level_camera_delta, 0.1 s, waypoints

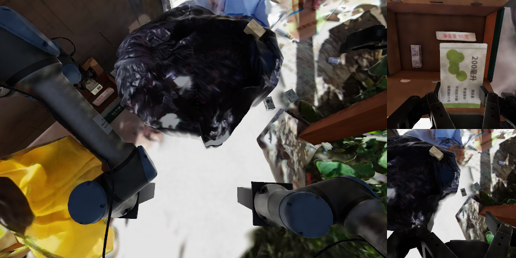R 375 337 282, 3 89 45, 100 0 -6, 88. L -602 897 523, 1 100 0, 60 0 80, 63. Camera 1183, -2 96 28, 100 2 0

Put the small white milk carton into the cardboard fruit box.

L473588458498501499499
